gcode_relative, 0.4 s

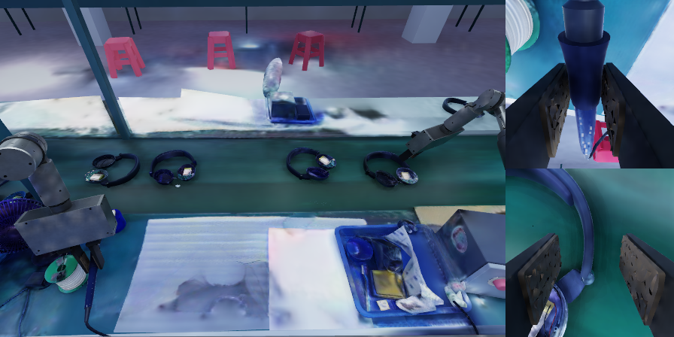R 772 -579 49, 33 15 -93, 40 -92 0, 40. L 346 374 80, -26 -8 -96, 32 -95 0, 20. Base. Camera 81 0 623, 74 0 -68, 0 -100 0

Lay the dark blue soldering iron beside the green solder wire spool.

T1 G91 G1 X0.0 Y0.0 Z0.0 A0.0 B0.0 C0.0 S40.1
T2 G91 G1 X4.9 Y-0.6 Z-4.2 A-0.2 B-1.0 C-0.5 S7.3
